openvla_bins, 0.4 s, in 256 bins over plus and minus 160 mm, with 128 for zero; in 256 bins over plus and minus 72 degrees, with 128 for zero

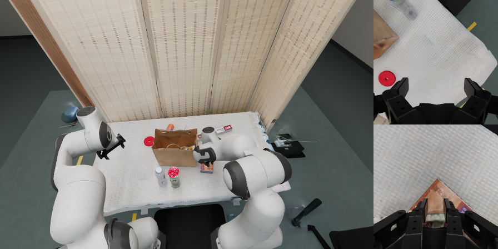R 163 274 1159, 12 75 66, -83 44 -35, 26. L -387 151 894, 1 62 78, -68 58 -45, 85. Camera 1165, -1 -62 -79

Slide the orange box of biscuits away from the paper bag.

128 133 134 128 128 128 78 128 128 128 128 128 128 254
